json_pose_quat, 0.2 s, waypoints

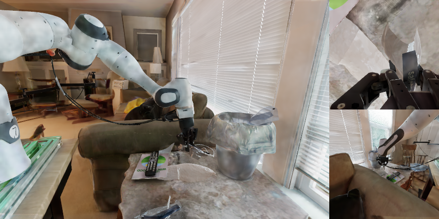R 648 189 98, 12 -15 -98, 89 45 4, 30. Camera 326 -478 483, 26 93 -25, 96 -27 2
{"arm": {"position": [0.648, 0.189, 0.098], "rotation": [0.093, 0.523, 0.847, -0.031], "gripper": 0.030}}

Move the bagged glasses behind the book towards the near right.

{"arm": {"position": [0.599, 0.166, 0.122], "rotation": [0.079, 0.438, 0.895, -0.029], "gripper": 0.000}}
